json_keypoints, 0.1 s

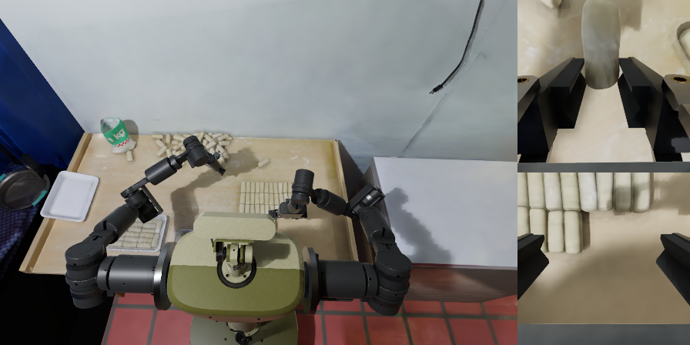R 322 -168 120, 25 2 -97, 3 -100 -2, 78. L 564 145 93, 27 -18 -95, -54 -84 0, 25. Camera -168 -37 1218, 54 -1 -84, 2 -100 2
{"right": {"points": [291.4, -170.5, 236.0, 320.0, -118.9, 120.7, 323.3, -216.5, 119.2]}, "left": {"points": [532.2, 165.9, 207.0, 552.0, 125.7, 93.4, 576.6, 163.9, 93.3]}}

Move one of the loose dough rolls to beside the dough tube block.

{"right": {"points": [291.2, -170.5, 235.9, 319.9, -118.9, 120.6, 323.2, -216.4, 119.1]}, "left": {"points": [503.8, 164.1, 203.8, 508.9, 119.8, 90.1, 544.2, 148.1, 89.6]}}
